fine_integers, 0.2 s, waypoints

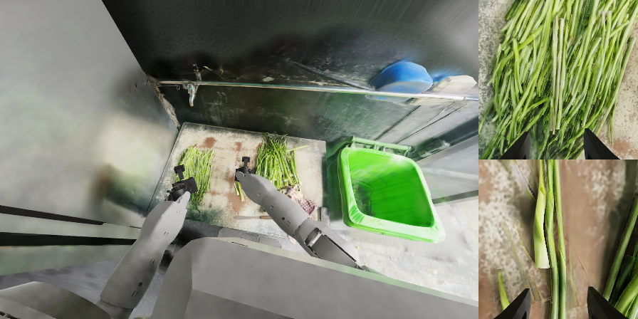R 466 121 36, 33 4 -94, 12 -99 0, 41. L 323 386 150, 45 26 -85, 49 -87 0, 39. Base. Head 13 66. Camera 140 75 943, 42 10 -90, 22 -97 0
46648,12082,3616,-30728,-1776,-5288,4135,32259,38554,15009,-27980,-7374,-7896,3904,0,0,0,2270,11569

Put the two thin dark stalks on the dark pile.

46681,11709,3053,-30804,-1679,-5342,4186,32269,38568,15022,-27975,-7390,-7902,3994,0,0,6,2270,11579
